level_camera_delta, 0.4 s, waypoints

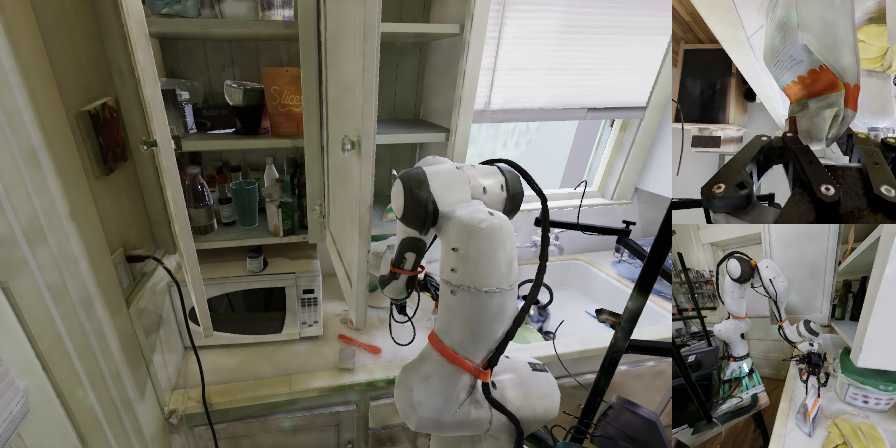R 371 663 897, 85 52 9, -11 1 99, 42. Camera 824, 0 41 91, 100 0 0

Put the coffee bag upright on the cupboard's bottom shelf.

R502501504501500501458
